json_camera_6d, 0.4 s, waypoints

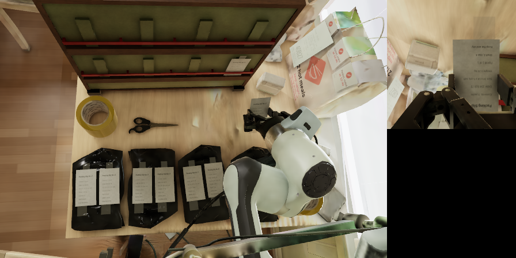R 192 -49 807, -11 -42 90, -99 9 -8, 56. Camera 899, 13 -26 -96
{"arm": {"position": [0.192, -0.049, 0.807], "rotation": [0.052, 0.903, 0.426, -0.993, 0.094, -0.076], "gripper": 0.056}}

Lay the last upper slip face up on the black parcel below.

{"arm": {"position": [0.223, 0.108, 0.850], "rotation": [0.021, 0.998, -0.061, -0.992, 0.013, -0.127], "gripper": 0.043}}
